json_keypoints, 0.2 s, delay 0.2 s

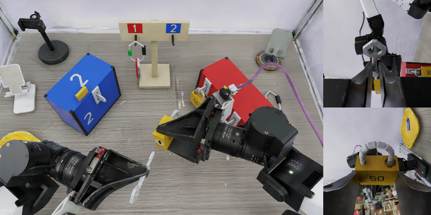R 190 -22 266, 41 90 -17, -12 -13 -98, 54. L 106 29 289, -40 -91 9, -1 -9 -100, 10. Camera 5 0 720, 48 -2 -88, -1 -100 2
{"right": {"points": [140.9, -129.3, 286.1, 194.6, -16.9, 302.1, 185.7, -26.6, 229.4]}, "left": {"points": [154.4, 138.8, 277.9, 106.1, 28.0, 273.7, 106.5, 30.8, 303.7]}}

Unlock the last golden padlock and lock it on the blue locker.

{"right": {"points": [137.9, -130.0, 297.2, 188.6, -20.1, 302.2, 186.9, -22.8, 269.5]}, "left": {"points": [156.9, 137.7, 273.4, 109.7, 26.9, 273.5, 110.5, 28.4, 293.4]}}
